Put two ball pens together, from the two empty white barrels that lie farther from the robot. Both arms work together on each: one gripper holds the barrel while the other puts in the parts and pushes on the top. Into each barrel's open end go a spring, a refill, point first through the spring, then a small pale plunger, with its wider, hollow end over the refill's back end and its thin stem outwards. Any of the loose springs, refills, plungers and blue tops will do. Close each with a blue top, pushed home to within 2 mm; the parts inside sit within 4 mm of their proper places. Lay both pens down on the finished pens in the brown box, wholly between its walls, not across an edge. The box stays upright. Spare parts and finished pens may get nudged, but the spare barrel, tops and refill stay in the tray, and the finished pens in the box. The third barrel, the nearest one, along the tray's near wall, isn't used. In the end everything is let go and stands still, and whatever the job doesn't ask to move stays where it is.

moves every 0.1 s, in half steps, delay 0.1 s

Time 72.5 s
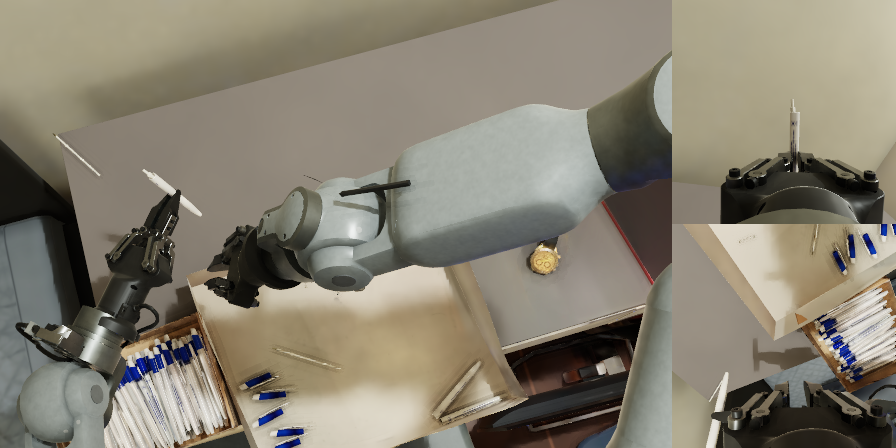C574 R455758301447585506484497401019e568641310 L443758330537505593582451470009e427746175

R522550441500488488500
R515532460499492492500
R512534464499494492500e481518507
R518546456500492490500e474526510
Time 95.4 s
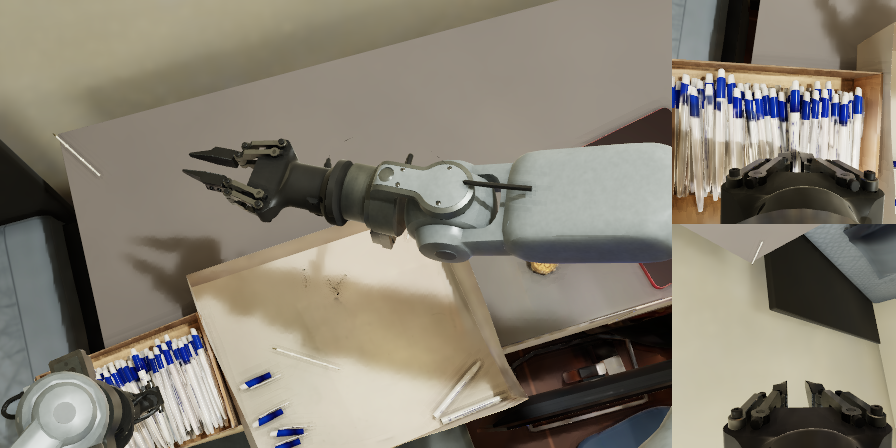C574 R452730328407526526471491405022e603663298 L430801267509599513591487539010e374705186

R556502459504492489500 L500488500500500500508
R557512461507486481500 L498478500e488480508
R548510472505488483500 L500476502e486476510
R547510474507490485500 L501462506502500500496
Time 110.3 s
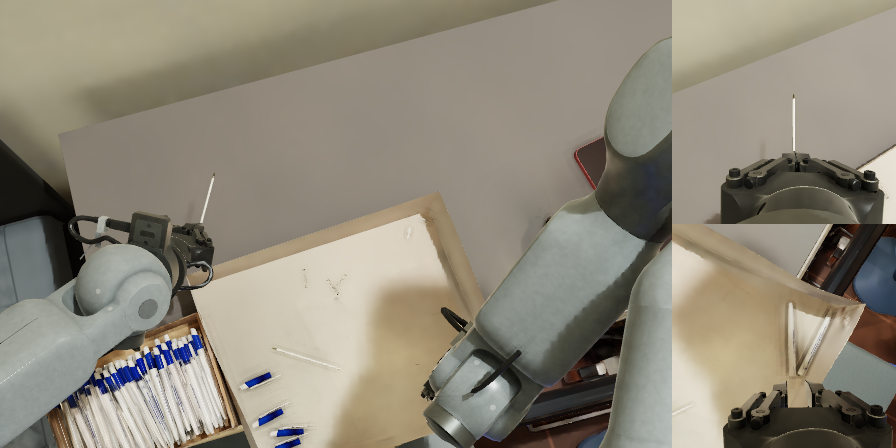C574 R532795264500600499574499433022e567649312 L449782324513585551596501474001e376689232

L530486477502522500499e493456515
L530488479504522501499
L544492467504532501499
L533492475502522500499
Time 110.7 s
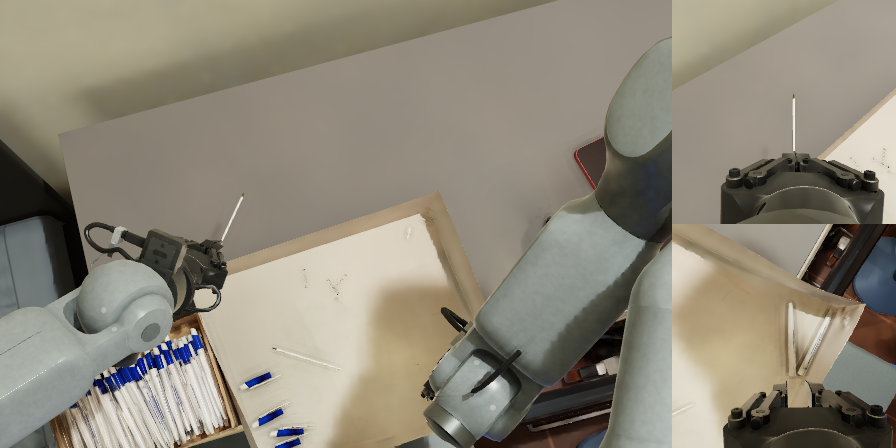C574 R532795264500600499574499433022e567649312 L458782316523585547589501454001e375684233

L530494477502522500499e502462521
L542498469502532500499e505456529
L530498477502522502499
L530506477502522500499
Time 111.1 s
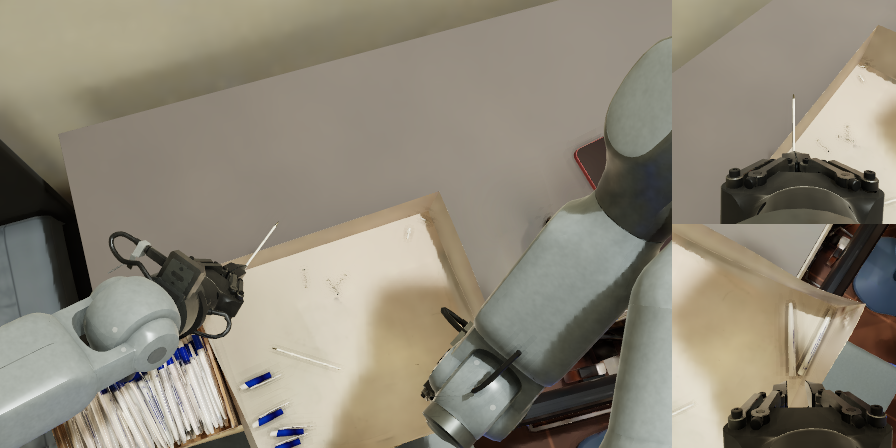C574 R532795264500600499574499433022e567649312 L465783309530585542581500441001e375679236

L544512469504532501499e511476528
L530508479502522500499e513470531
L526512480502524500499
L535524476504532501499
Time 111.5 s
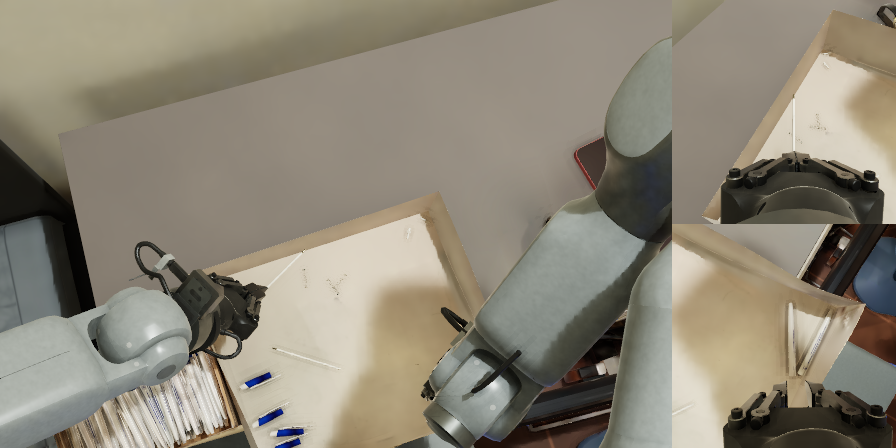C574 R532795264500600499574499433022e567649312 L472786302539585536568500426001e377676241

L523520484502520500499
L518530489502520500499
L523542486502530500499e528500539
L516534489502522502499e524496535
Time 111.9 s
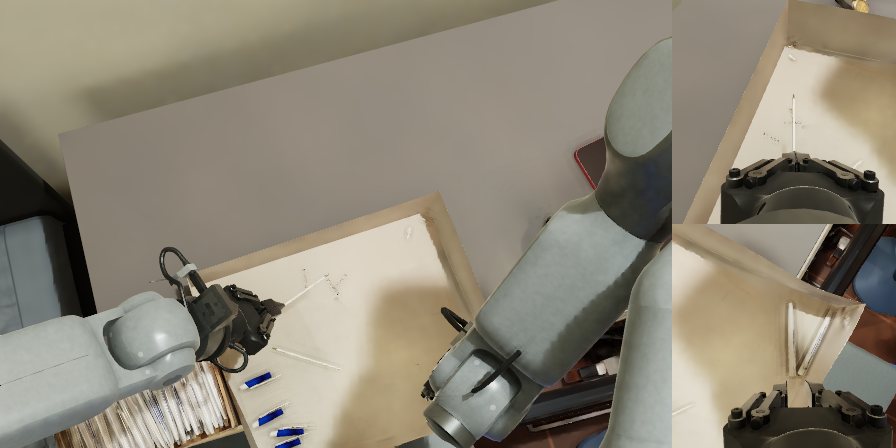C574 R532795264500600499574499433022e567649312 L479794296546585527552500414001e381677245

L504530503504518503499
L505532507504520501499
L503536505502520502499
L501528504502516502499
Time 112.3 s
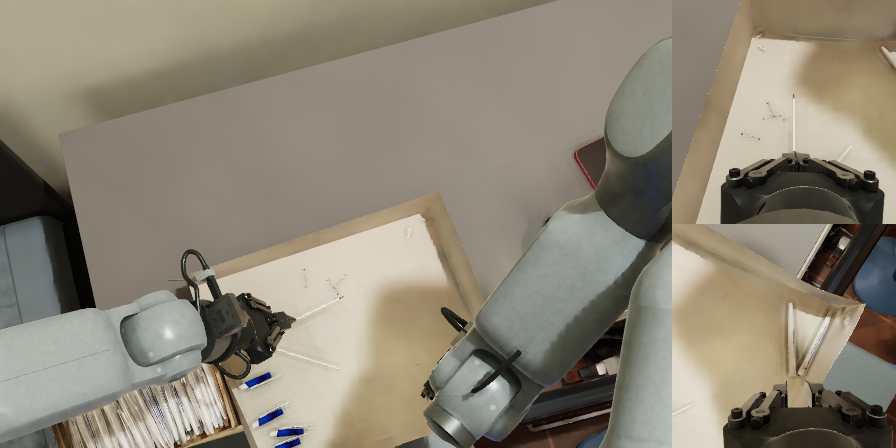C574 R532795264500600499574499433022e567649312 L480801294548585521539500408001e385678250

L500520510502510500499e509514506
L498516510502506500499e504514501
L500512512
L502508513502504500499
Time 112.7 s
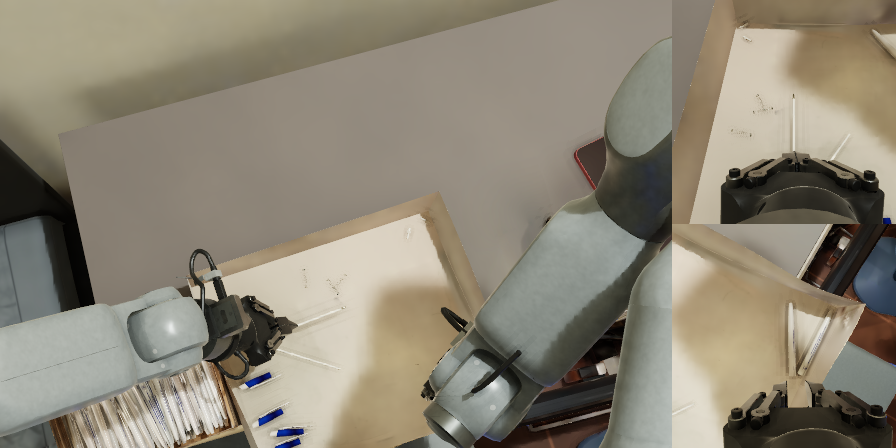C574 R532795264500600499574499433022e567649312 L480805294549585518535500406001e387681252

L502508511
L500506512504504501499
L498508510
L501506508502504498499
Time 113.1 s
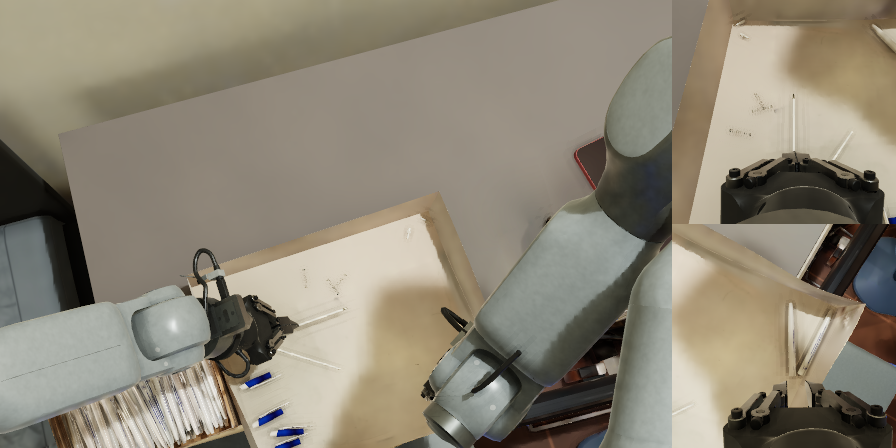C574 R532795264500600499574499433022e567649312 L481808294549585518533501405001e388682253

L501502508
L498498512
L498496510
L500494510
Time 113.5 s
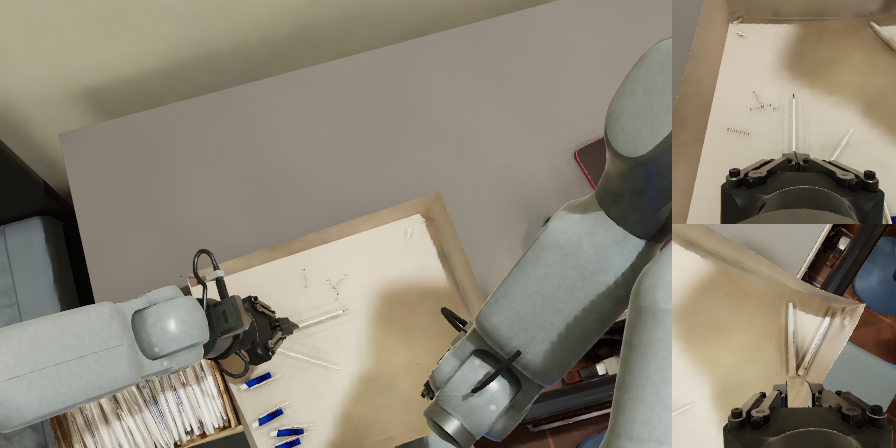C574 R532795264500600499574499433022e567649312 L481809294550585517531501405001e389683253

L500494510
L500494510
L500496510
L501496508
L499496504
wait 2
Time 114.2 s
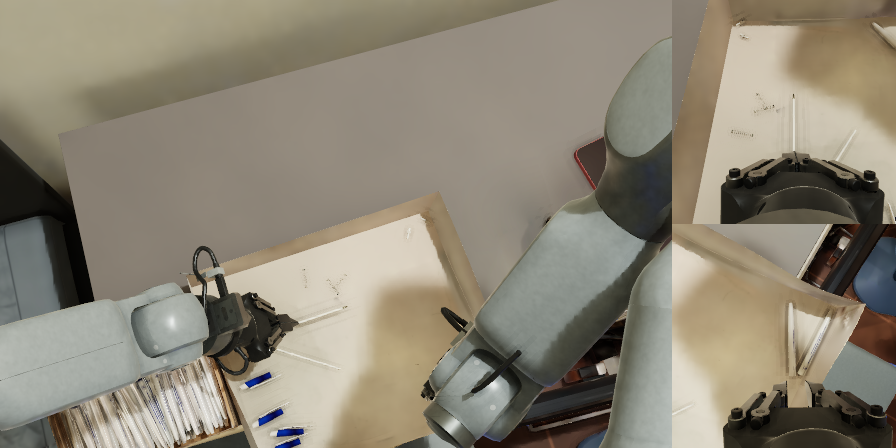C574 R532795264500600499574499433022e567649312 L481808295550585518531501405001e389682253

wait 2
L500508500
L500516500
L500520500
L500518498
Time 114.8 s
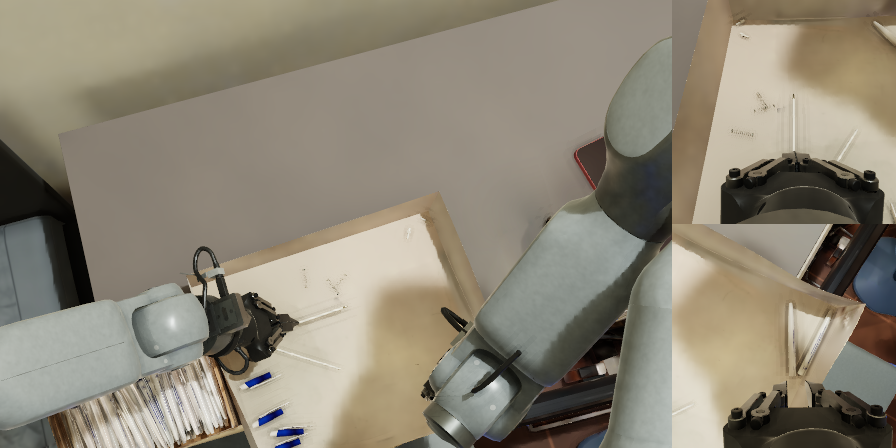C574 R532795264500600499574499433022e567649312 L481810295550584518531501405001e389683253

L498512498
L498514498
L498514500
L498514500
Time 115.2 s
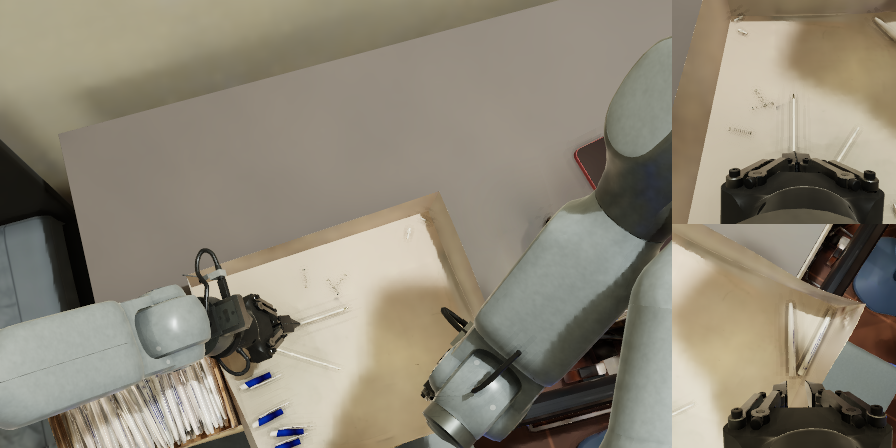C574 R532795264500600499574499433022e567649312 L481812295551584518531501405001e390685253

L498512500
L498510500
L498506500500500502514
L498504500500500502511
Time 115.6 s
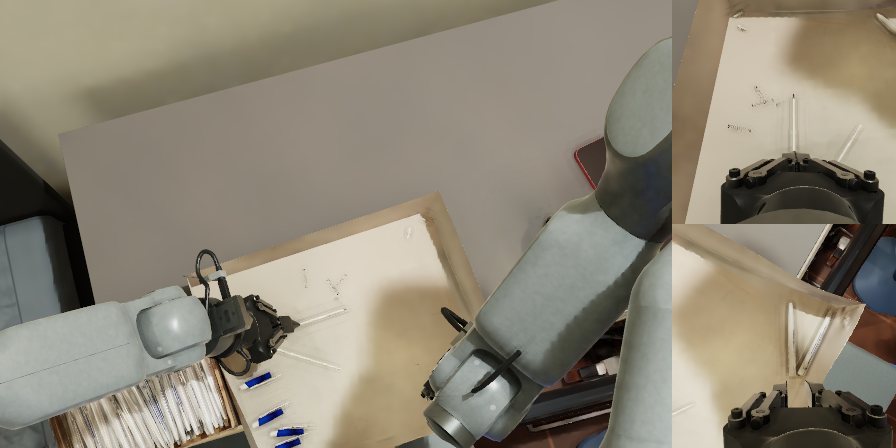C574 R532795264500600499574499433022e567649312 L481813295550585518531501405003e390686254

L500502498500500500508
L498502500
hold
hold
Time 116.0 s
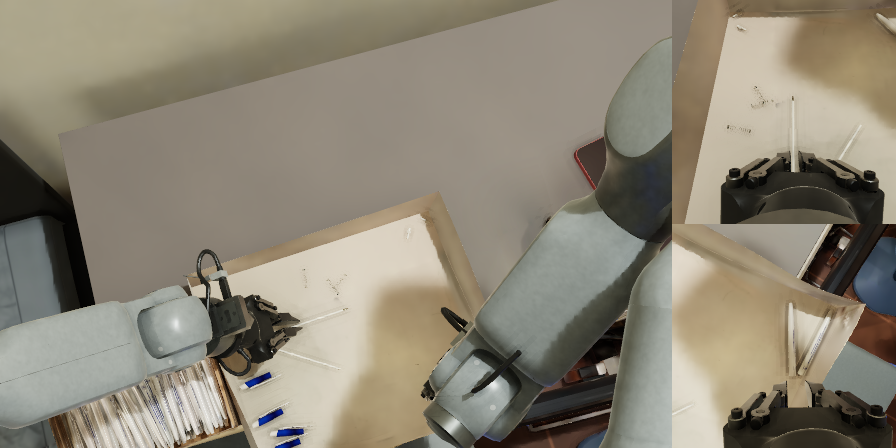C574 R532795264500600499574499433022e567649312 L481813295550585518531501405011e390685254

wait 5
L500486498
L500470500
L500446502500498498515
L499430504503498496515
L497428506504488487510
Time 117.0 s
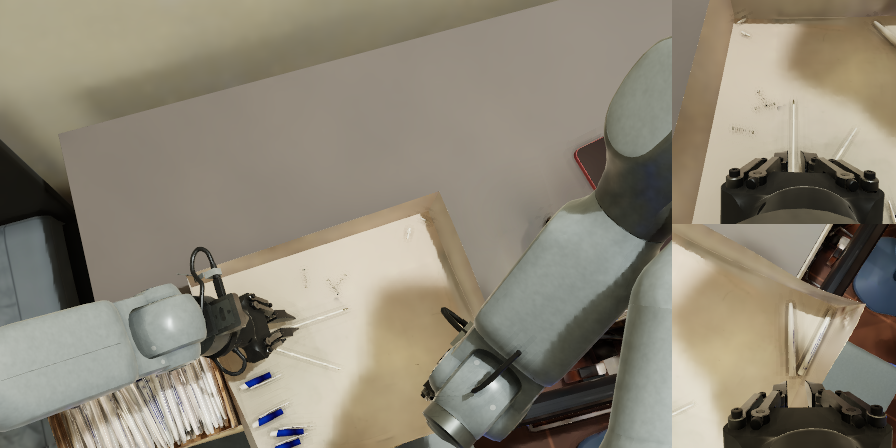C574 R532795264500600499574499433022e567649312 L479805295550584518532501405024e386682249

L493430505508478475500e440500423
L481438503509474473500e437510406
L481440503507474473500
L478440508507474471500
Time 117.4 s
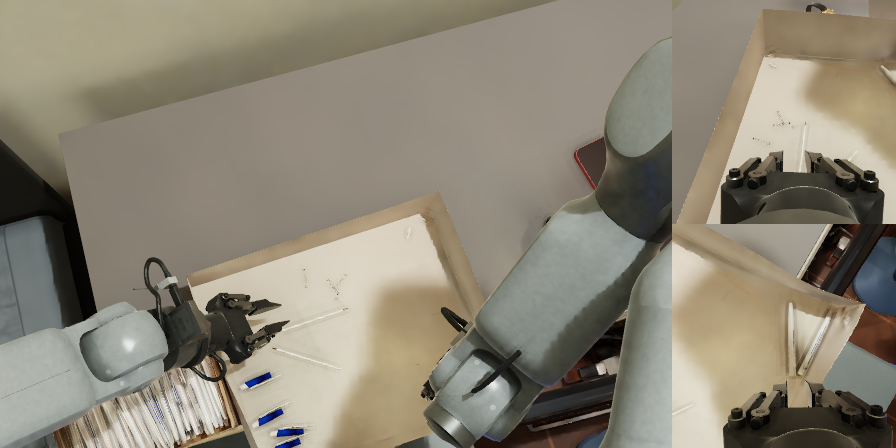C574 R532795264500600499574499433022e567649312 L475792297560573533549499413026e375680235

L472444509507474471500
L464450510507474473500
L463450512509474473500
L459454513508474475500e479512423
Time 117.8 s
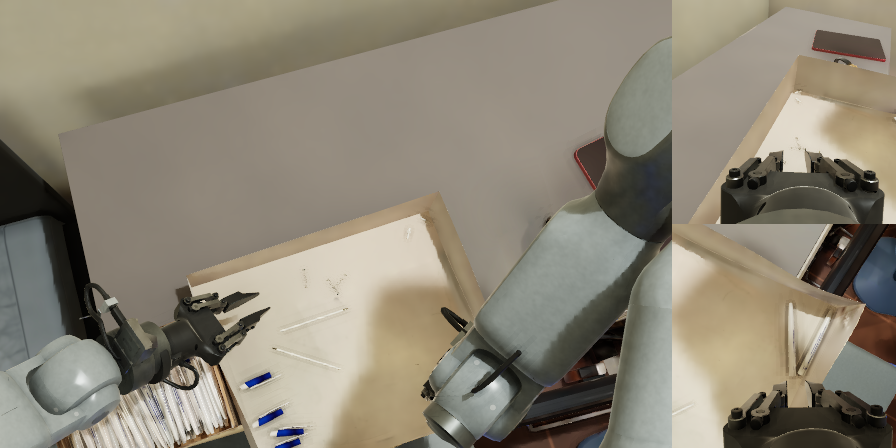C574 R532795264500600499574499433022e567649312 L467781300565557550564493424026e369680220

L459458515507474473500e484512428
L456458517509474471500
L452464518508474475500
L448468519506474475500
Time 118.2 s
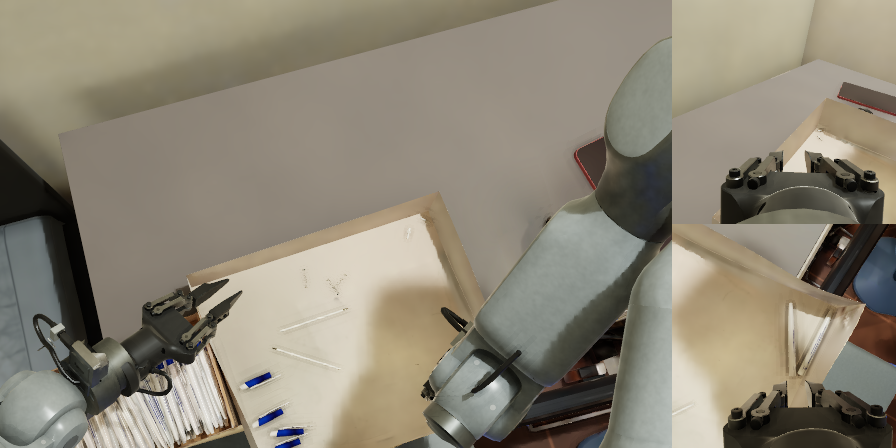C574 R532795264500600499574499433022e567649312 L458772303564541565576483437026e366682207

L449466524509474473500
L447470525508474475500
L449474526506474475500
L452472530507474473500
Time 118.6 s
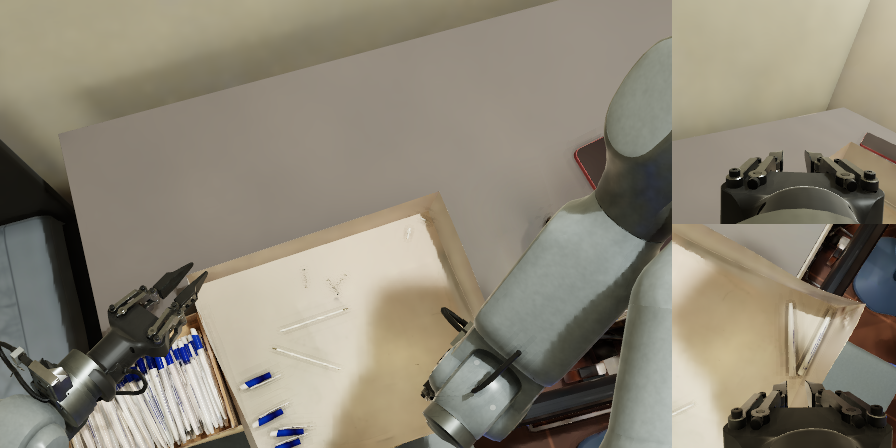C574 R532795264500600499574499433022e567649312 L447765308556524579582470451026e366684201

L454474533508474475500e506530479
L474486520504486487500e506526479
L480488523504488487500
L480484533507484483500
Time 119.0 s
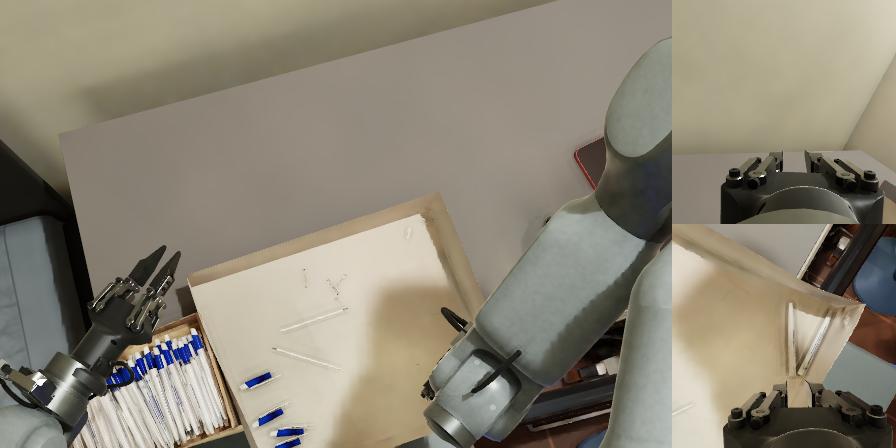C574 R532795264500600499574499433022e567649312 L440762313547514587583460461026e366688198

L485488530505484485500
L493492517502492490500e508524491
L499494518503494494500e508526489
L499496520503494494500
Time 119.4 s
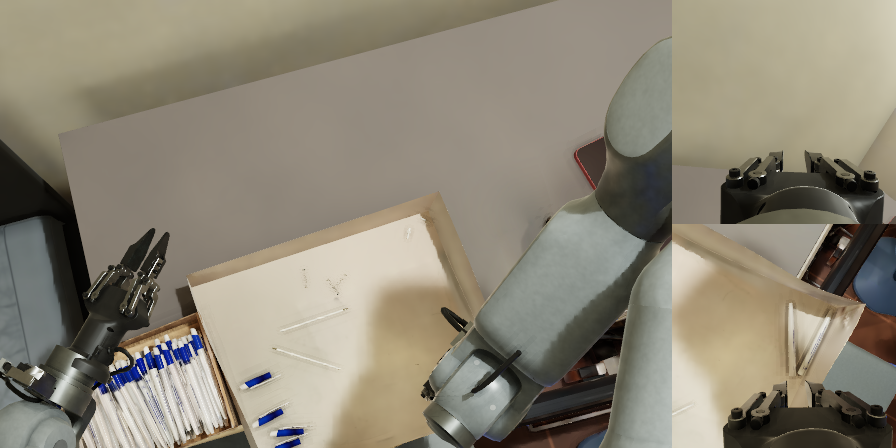C574 R532795264500600499574499433022e567649312 L437760318541508591583455467026e368692199

L503496519
L501496516501498496500
L504496515503496496500e507522493
L505494515e510526490
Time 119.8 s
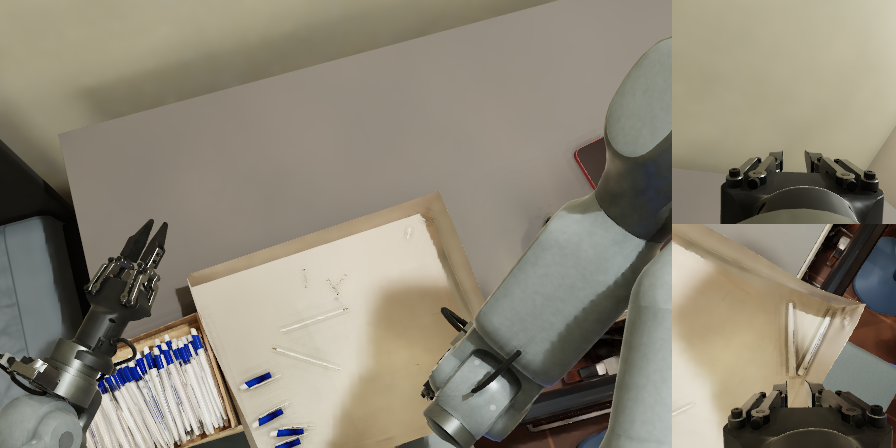C574 R532795264500600499574499433022e567649312 L437760321538506592583453469026e369695199

L504498513501498496500
L500496514
L503498509
L501496504e503508494
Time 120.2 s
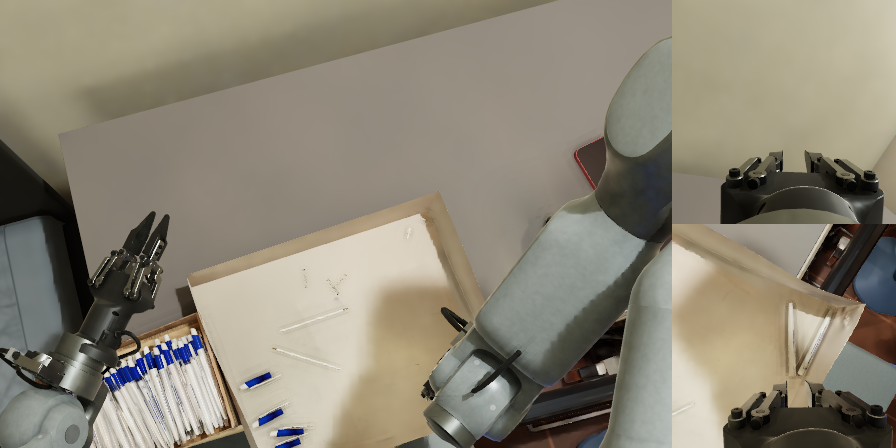C574 R532795264500600499574499433022e567649312 L438760323537505593582452469026e370698198

L502496502e503508494
L502496502
hold
hold
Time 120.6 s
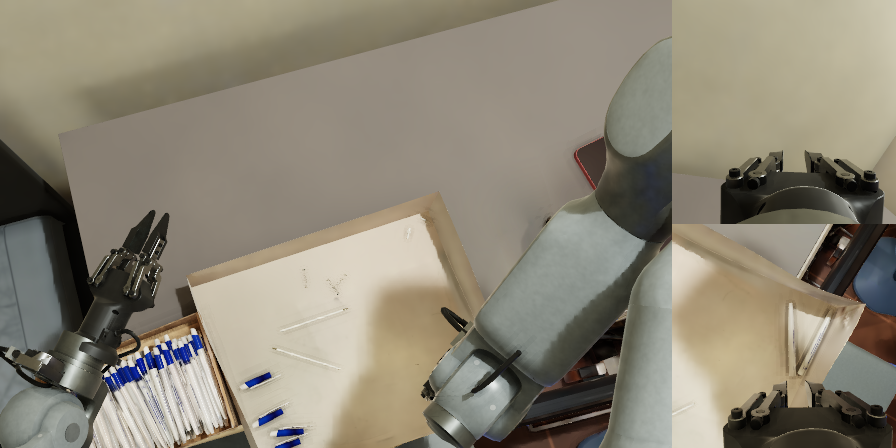C574 R532795264500600499574499433022e567649312 L438760323538505593582452469026e370699197

hold
R513514517
R527528533
R537542543e467488502
R534546540e454496506
R532542538
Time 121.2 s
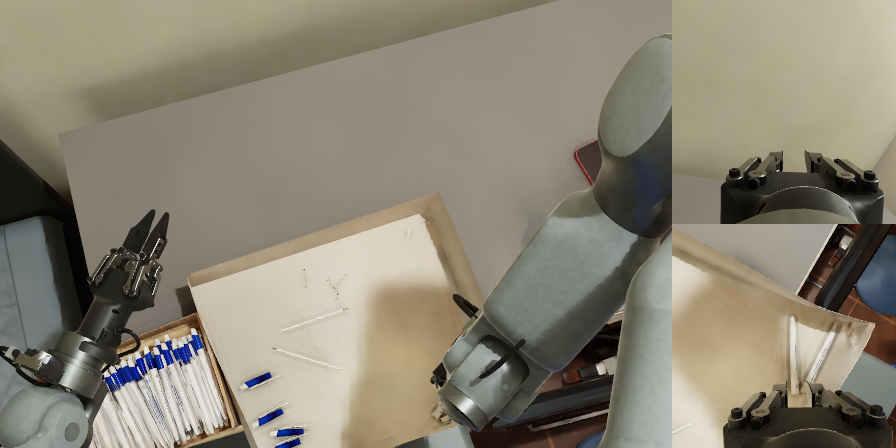C574 R536802271500600499574500432022e565649313 L438759323538505593582452469026e370699197

R521526522
R513526508
R508530503e468518507
R508530503e464516506
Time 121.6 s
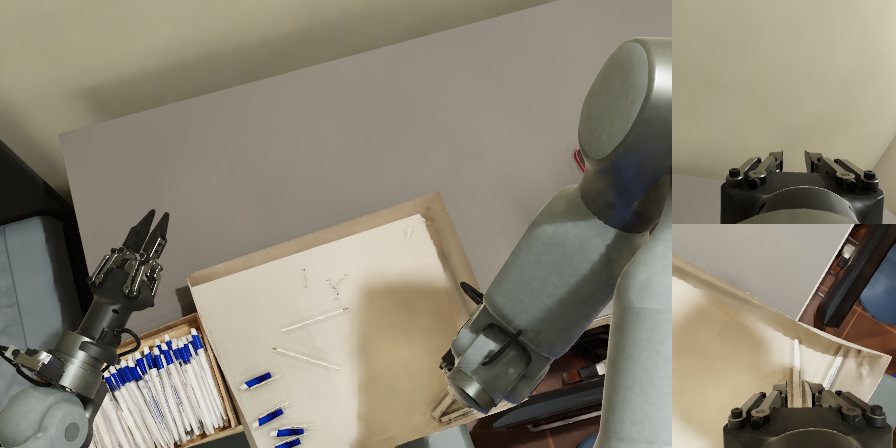C574 R539808274500600499574500432022e561651314 L438759323538505593582452469026e370699197

R508522503
R506516501
R502514498
R502514498e479510502
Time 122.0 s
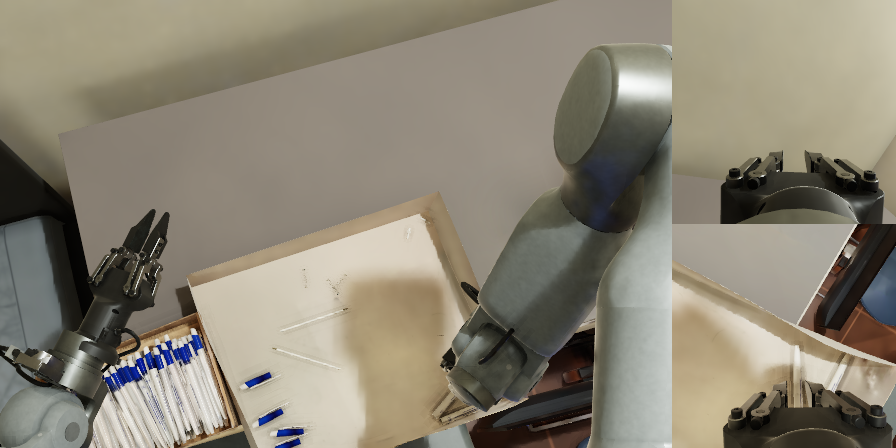C574 R540811275501600500574499433022e557654314 L438759323538505593582452469026e370699197

R500516498e475510502
R502512498
R503510496
R500510498
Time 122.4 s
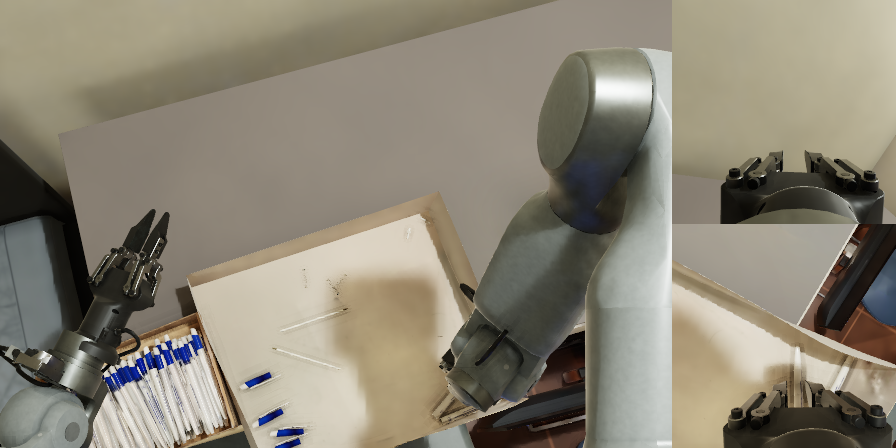C574 R540814275500600500574499433022e554656315 L438759323538505593582452469026e370699197

R500506498498500500478
R498502498498500502478
R500502500500500500488
R502500502500500500493e492500501
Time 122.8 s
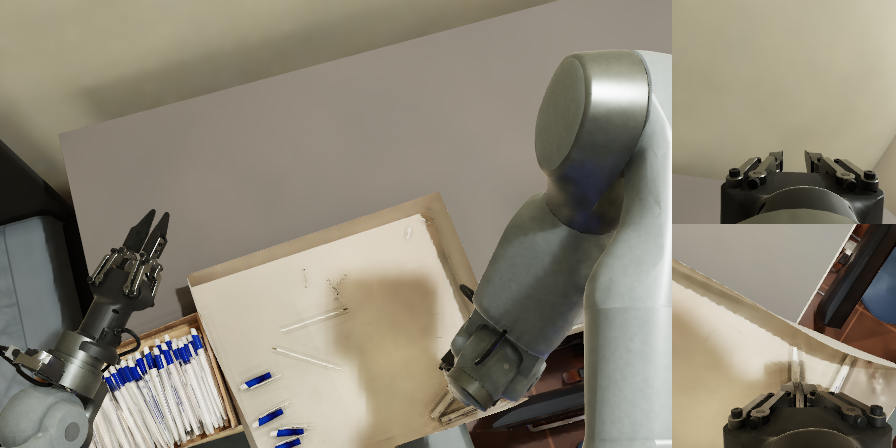C574 R540815275500600499574499433008e554656315 L438759323538505593582452469026e370699197

R500500500500500500493
R502500500500500500493
hold
hold
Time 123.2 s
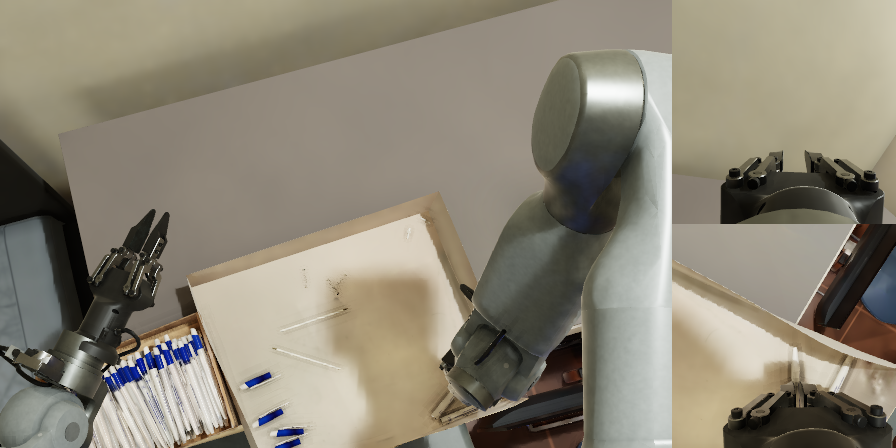C574 R540815275500600499574499433008e554653314 L438759323538505593582452469026e370699197

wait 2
R495470503
R491440507500502502493
R469418517496514513493
R455412525492524523493
R442416543494528525493
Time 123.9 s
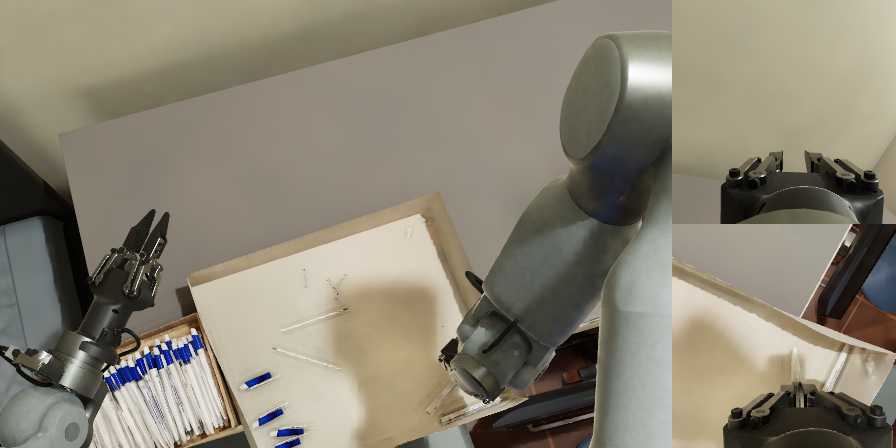C574 R535801277492600495568502427008e561642311 L438759323538505593582452469026e370699197

R433424547494528525493
R424432550493528527493
R422438551493528527493
R426450550496524524493
